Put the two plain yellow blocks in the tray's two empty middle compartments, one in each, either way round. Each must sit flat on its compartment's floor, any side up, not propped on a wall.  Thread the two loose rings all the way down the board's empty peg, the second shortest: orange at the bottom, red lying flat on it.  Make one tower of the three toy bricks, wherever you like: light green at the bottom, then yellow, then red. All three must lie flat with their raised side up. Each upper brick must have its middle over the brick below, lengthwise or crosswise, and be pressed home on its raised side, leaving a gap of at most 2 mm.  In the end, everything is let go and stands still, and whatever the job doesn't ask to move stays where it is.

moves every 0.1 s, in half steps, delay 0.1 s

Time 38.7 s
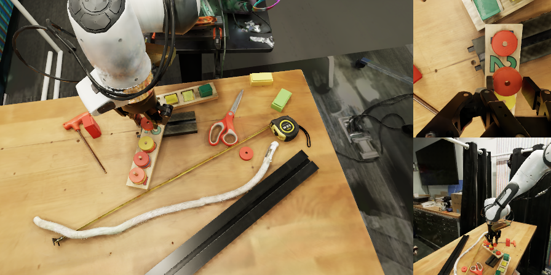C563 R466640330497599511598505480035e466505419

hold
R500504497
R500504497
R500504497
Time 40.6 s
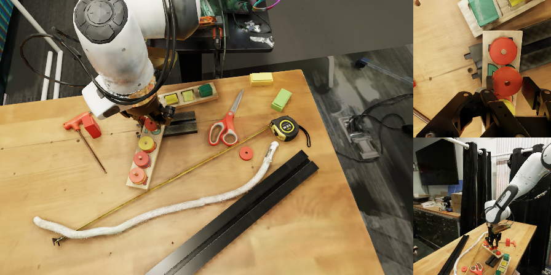C563 R467645332499599513598503481035e465506417

R493512485
R493508485
R493506485
R493504485
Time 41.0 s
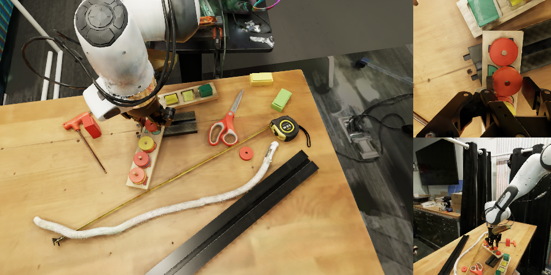C563 R467646332499599513598503481035e465507417

R493504485
R492504488
R495504491
R499502493
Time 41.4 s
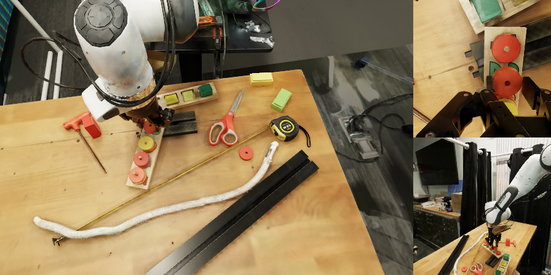C563 R466646331499599511598503482035e465507416

R502506496
R502510499
R503510500
R501506502
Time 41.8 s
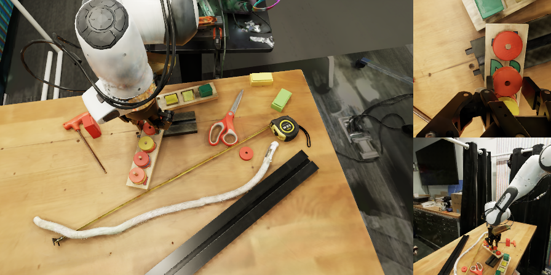C563 R466647330498599511598504482035e465508416

hold
hold
hold
hold
R501500502
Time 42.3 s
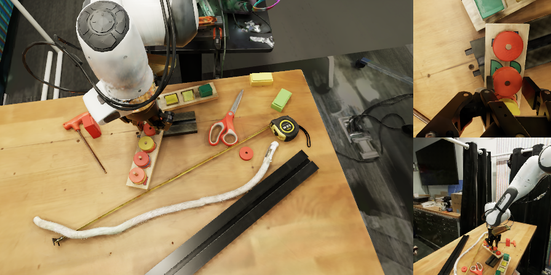C563 R466648330498599511598504482035e465508415

R501502502
R500508503
R500512503
R500516503
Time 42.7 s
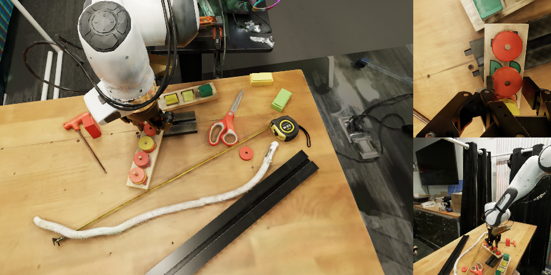C563 R466648330498599511598504481035e465508415

R500520503
R500518503
R500518503
R500512500
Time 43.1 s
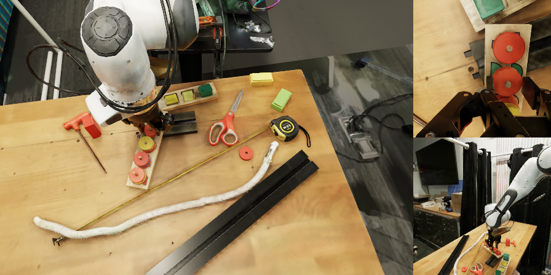C563 R466651331498599511598504481035e465509414

R500508500
hold
hold
R500502500500500500514
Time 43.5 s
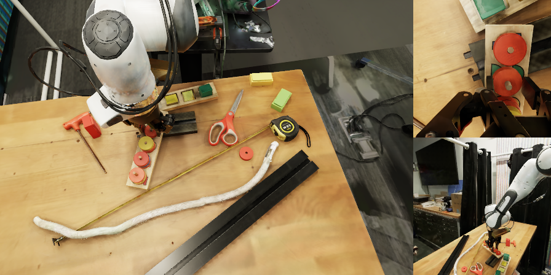C563 R466652331498599511598504481035e464510413

R500502500500500500513
R500502500500500500513
R500500500500500500507
hold
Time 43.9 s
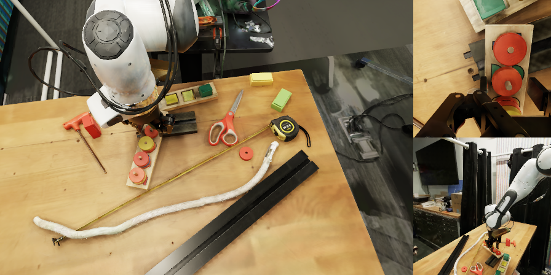C563 R466652331498599511598504481048e464510413

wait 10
R500490500
R500480500
R513452500500498500500
R524426500500494500500
R567422498500484497500
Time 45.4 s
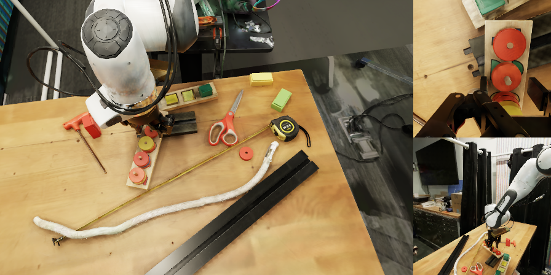C563 R466650329498600510598504482048e465509414

R607426498500474497500
R644448495499464496500
R662468495499458496500
R666482494499454496500
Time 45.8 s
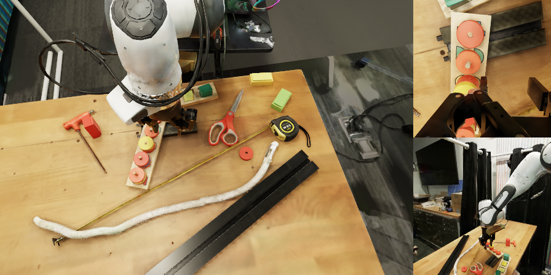C563 R482642326497600506600503492048e469507416

R661490488497452497500
R657496480496452495500
R655502474496452495500
R638512473498458494500
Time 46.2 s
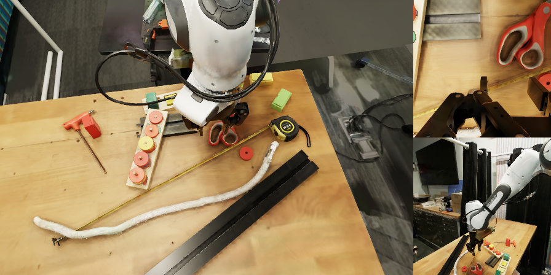C563 R508640324497600503599502514048e477507414

R622522473499462496500
R585526479500472497500
R554526483500478497500
R525518489503486497500
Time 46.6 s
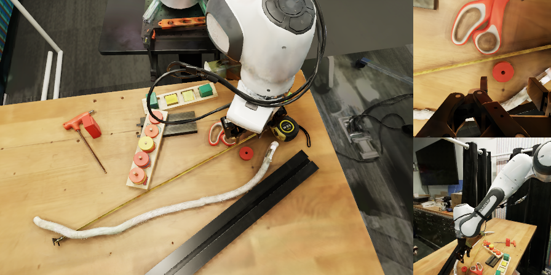C563 R526642321498600500596502530048e482512410

R508508491503490497500
R502502493502492499500
R500498497502492499500
R500498500502494499500
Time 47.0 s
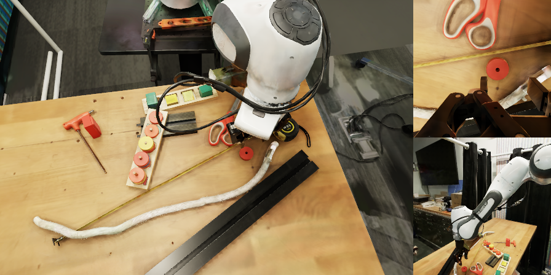C563 R528644320499600500595501532048e482514408

R500498500502494499500
hold
hold
hold
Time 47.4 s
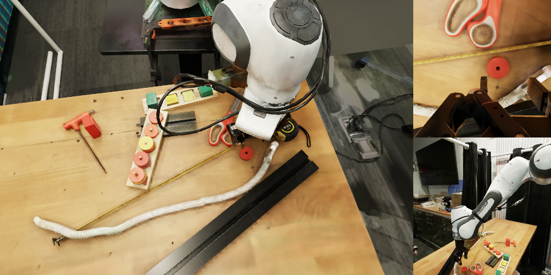C563 R528644320499600500594501534048e482514407

hold
hold
hold
hold
